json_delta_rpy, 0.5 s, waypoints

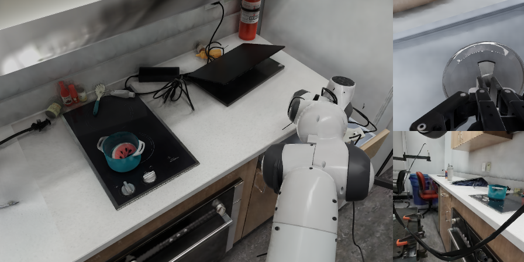R 389 -645 80, -5 2 -100, 26 96 0, 12. Camera 5 185 1077, 55 -39 -74, -57 -82 0

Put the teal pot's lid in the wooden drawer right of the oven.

{"arm": {"position": {"x": 5.0, "y": -8.1, "z": -22.5}, "rotation": {"roll": -0.5, "pitch": -3.0, "yaw": 0.6}, "grip": 0.00}}
